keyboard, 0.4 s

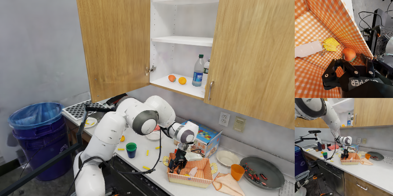R 171 881 770, -33 89 -32, -75 -45 -48, 68. Camera 938, 0 42 91, 100 0 0

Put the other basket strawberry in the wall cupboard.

> f8
